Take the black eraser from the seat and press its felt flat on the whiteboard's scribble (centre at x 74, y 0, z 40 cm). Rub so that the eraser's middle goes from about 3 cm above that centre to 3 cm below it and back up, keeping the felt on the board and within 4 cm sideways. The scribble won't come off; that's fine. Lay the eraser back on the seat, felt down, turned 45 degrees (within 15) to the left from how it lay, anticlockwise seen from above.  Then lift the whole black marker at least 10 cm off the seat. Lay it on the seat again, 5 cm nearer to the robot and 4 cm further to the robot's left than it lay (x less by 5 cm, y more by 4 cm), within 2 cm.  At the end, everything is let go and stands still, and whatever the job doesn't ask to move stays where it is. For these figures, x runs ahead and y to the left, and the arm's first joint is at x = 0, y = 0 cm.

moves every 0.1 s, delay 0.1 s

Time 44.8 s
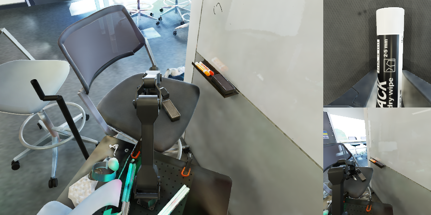C546 R486698437486597522583499556014

R499494500
R501488500
R500484500
R500484500
R500484500
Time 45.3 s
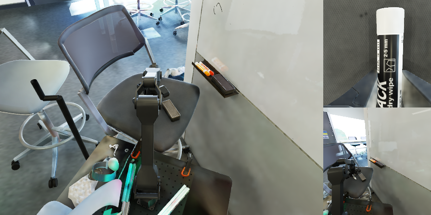C546 R486693437486597522583499556013

R499483501
R500485501
R499486499
R498485499
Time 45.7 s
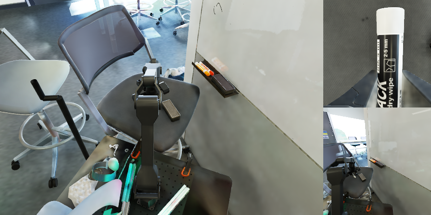C546 R486688437486597522583499556013

R498485499
R497483499
R497484498
R497484499
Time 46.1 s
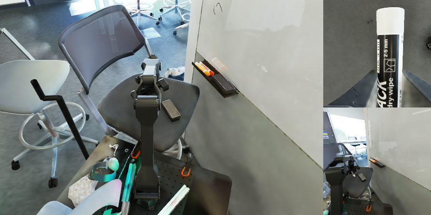C546 R485682436486597522583499556013

R497485499
R497485498
R495485497
R494485497
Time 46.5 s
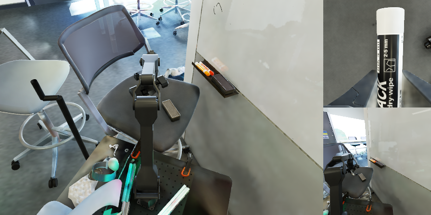C546 R484676435486597522583499556013

R494484497
R495484497
R495485498
R495486497
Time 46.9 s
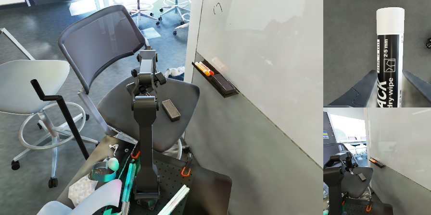C546 R481671434486597522583499556013

R496490499
R498495500
hold
hold
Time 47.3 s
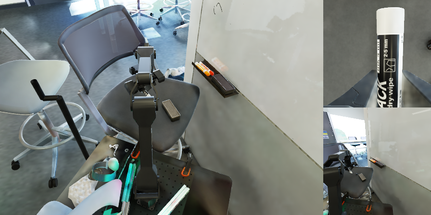C546 R480668434486597522583499556013

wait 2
R499504500
R493519500
R486536499
R481548495
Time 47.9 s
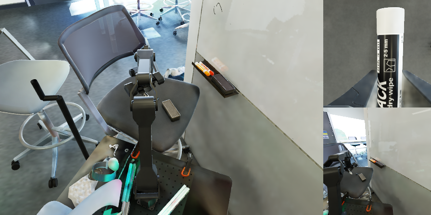C546 R478676433486597522583499556013

R481549492
R485543489
R490528491
R496510496
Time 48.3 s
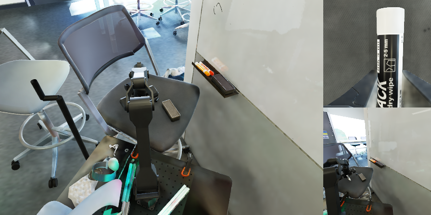C546 R472692429486597522583499556013

hold
hold
hold
hold
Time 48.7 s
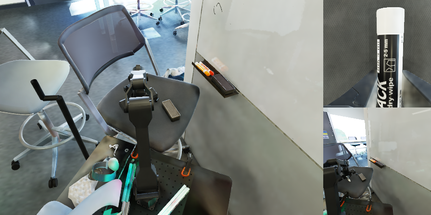C546 R471693429486597522583499556013

R500502500
R500504500
R499504501
R500505500
R500504501
R500504500
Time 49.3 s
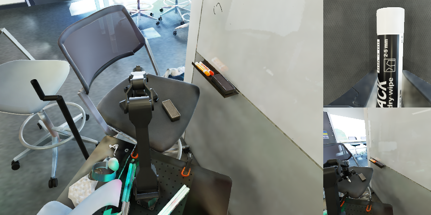C546 R471694429486597522583499556013

R499504500
R500505500
R500504500
R499504500
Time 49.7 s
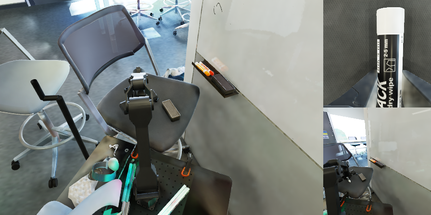C546 R472696429486597522583499556013

R500504501
R500505500
R500504500
R500501500
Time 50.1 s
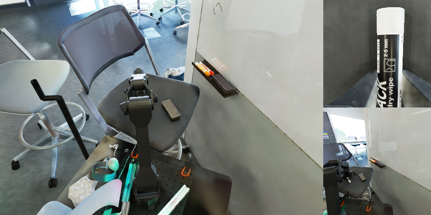C546 R472697429486597522583499556013

hold
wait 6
R501500501500500501533
R500500500500500501533
R500500500500500500528
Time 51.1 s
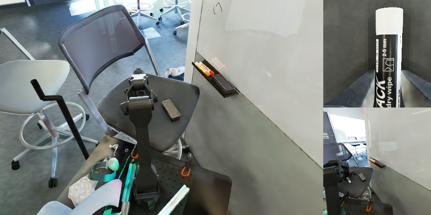C546 R472697430486596523583499556039

R499501499499500500507
hold
hold
hold
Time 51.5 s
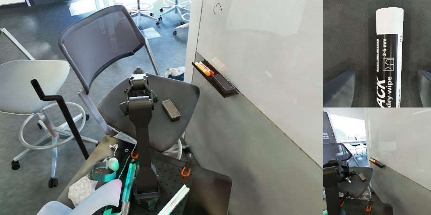C546 R471697429486597522583499556045

hold
R501494500
R501489500
R499484500
R500484500
R500485499
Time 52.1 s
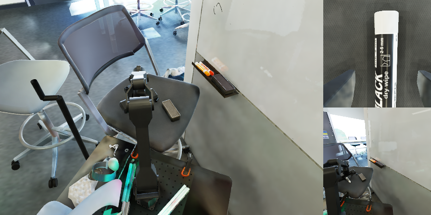C546 R472692429486597522583500556045

R500485500
R500485500
R500485500
R500484500
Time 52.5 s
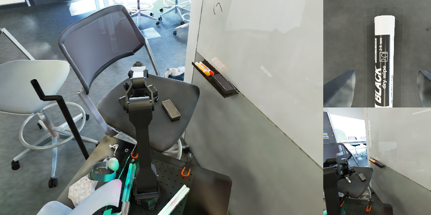C546 R472687429486597522583500556045

R499483500
R500484500
R500485500
R500492500
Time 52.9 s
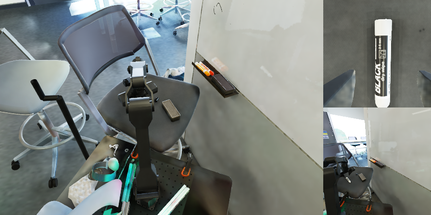C546 R472681429486597522583500556045

R500496500
hold
hold
hold
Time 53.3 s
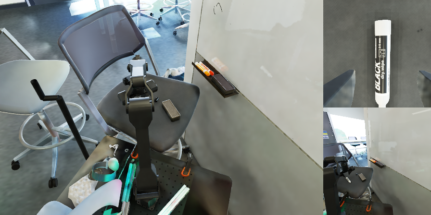C546 R472680429486597522583500556045

hold
hold
hold
hold
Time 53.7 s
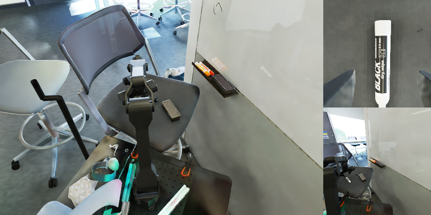C546 R472680429486597522583500556045

hold
hold
hold
hold
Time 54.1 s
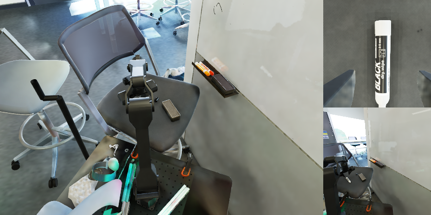C546 R472680429486597522583500556045

hold
hold
hold
hold
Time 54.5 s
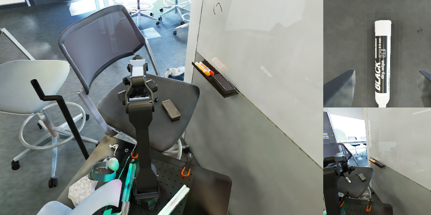C546 R472680429486597522583500556045

done
